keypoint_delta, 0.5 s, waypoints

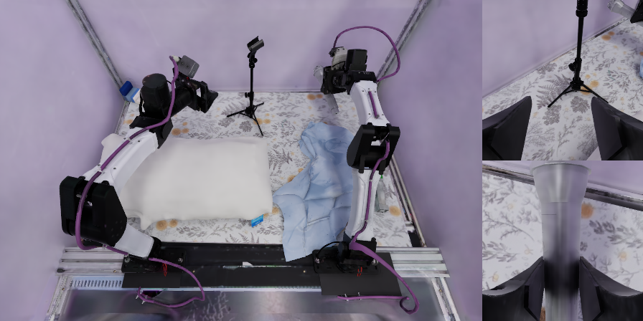R 334 723 763, -19 63 75, 97 3 22, 33. L -119 553 587, 61 10 79, 79 3 -61, 61. Camera 855, -2 86 51, 100 2 0

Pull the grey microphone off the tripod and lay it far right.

R495567513535520491470517478 L489508482502522493495527499
